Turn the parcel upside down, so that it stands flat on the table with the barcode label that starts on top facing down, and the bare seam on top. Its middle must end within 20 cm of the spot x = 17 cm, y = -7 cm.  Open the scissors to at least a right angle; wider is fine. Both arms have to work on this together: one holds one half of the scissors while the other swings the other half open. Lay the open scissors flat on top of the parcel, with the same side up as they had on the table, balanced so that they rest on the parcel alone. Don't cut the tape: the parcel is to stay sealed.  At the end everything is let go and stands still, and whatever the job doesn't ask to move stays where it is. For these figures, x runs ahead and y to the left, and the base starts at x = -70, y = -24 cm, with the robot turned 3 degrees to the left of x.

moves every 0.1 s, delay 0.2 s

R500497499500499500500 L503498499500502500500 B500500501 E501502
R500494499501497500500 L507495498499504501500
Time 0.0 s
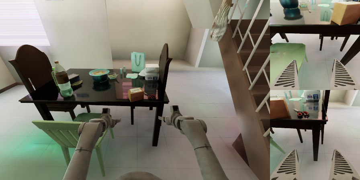C530 R562657412500563578600499500118e554602263 L453662409504563577600497497118e438602262 E500530

R499488496501494501500 L515491494498509502500
R498484494502492501500 L520486492498513502500
R499479492503490501500 L523481491497516503500
R499477490502489501500 L527478490497519503500
R501476490502488501500 L527476490497519503500
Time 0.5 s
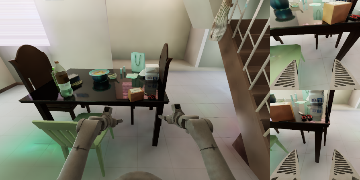C530 R561651411492561579600501509118e559602262 L460659406514566574599499483118e434600264 E500530

R500475491503488501500 L525477490497519504500
R501475491503488501500 L527476490497519504500
R499473491503488501500 L525475491498519504500
R500473492503488500500 L525475492498519504500
R498473492504488501500 L525475492497519504500
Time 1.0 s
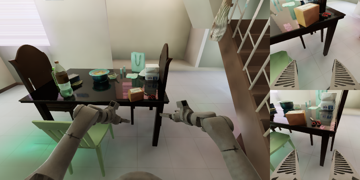C530 R560639406474557578595503530118e573602259 L476649399534571561587501450118e420592274 E500530

R499473492504488501500 L525474492497519504500
R499474491503488501500 L524474493498519504500
R499474491503488501500 L524474494498518504500
R499473492503488501500 L525472495498518503500
R499473492504488501500 L527470496498519503500
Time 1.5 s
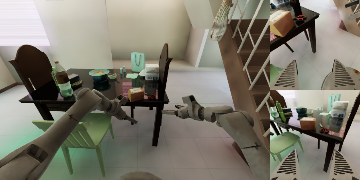C530 R559626401457552574587503549118e587599259 L492639392548577542564501424118e411577289 E500530

R499472493504488501500 L527471496498519503500
R499475494503489501500 L524472498499517503500
R500476495503490501500 L521474499500515502500
R500482497502493500500 L515480500500510501500
R500488499502496500500 L511485501500506501500
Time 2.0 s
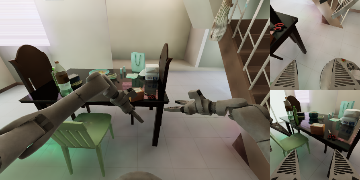C530 R558614397441547566575502566118e596594262 L506629387554582521537499407118e412559304 E500530

R499493500 L506492500500503500500e501487507
R499496500 L503496501e499491503
R500497500 L498498503
R500497500 L499499502
R499498500
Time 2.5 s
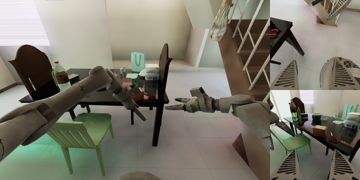C530 R558611396438546564572500570118e599593263 L510625387555582516529499404118e413552309 E500530

R499498500
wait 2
B505500501
B510500501
B515500502
B519500502
B521500502
B522500502
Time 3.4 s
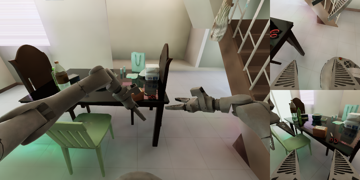C530 R558610397438546563571500570118e599593264 L509625387555582516529499404118e413552310 E500530

B522500502
B522500502
B522500502
B522500503
B522500502
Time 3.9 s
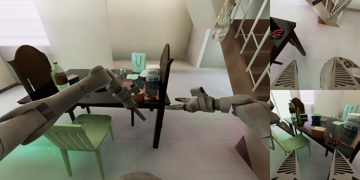C531 R560613397438546564572500569118e600595263 L511627388555582516529499404118e415555310 E500530

B522501502
B522501502
B522501503
B522501502
B522501502
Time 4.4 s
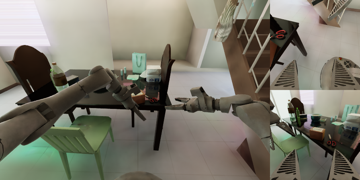C530 R554609398437546563571500570118e595591265 L505623389555582516530499405118e410551310 E500530

B522501502
B522501502
B522501502
B522501502
B522501502
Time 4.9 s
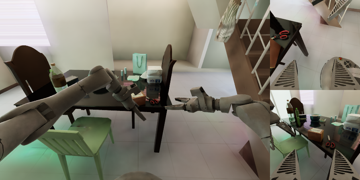C530 R559611399438546564572500570118e600593266 L510625390555582516529499404118e414553312 E500530

B522501503
B523501502
B523501502
B523502502
B522502502
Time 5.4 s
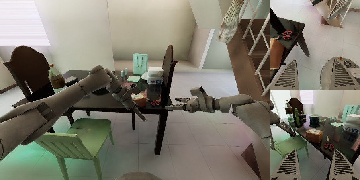C531 R556613398438546564572500569118e595596264 L507628389555582515528499404118e410555312 E500530

B522502502
B522502502
B522501502
B522501503
B522501503
